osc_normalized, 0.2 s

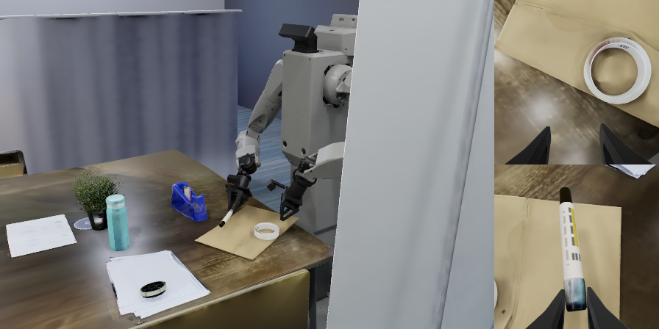R 453 11 81, 66 42 -63, 54 -84 1, 19. L 369 224 120, 32 -27 -91, -65 -76 0, 41. Base. Head 0 58. Camera 1380 1456 895, -53 -77 -34, -82 57 0

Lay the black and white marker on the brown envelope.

[-0.094, -0.037, 0.007, 0.027, -0.030, -0.015, 1.00, 0.000, 0.000, 0.000, 0.000, 0.000, 0.000, 0.08, 0.000, 0.000, 0.000, 0.000, 0.000]
